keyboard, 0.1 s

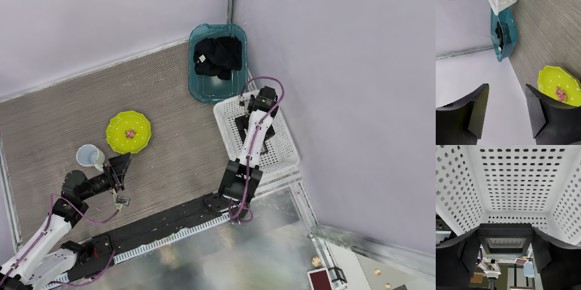R 137 976 222, -4 100 -5, 95 6 30, 69. L -323 920 137, 82 33 47, -28 94 -17, 55. Camera 1107, 0 98 20, 100 0 0

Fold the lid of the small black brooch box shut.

R> d2 f14 s1 x10
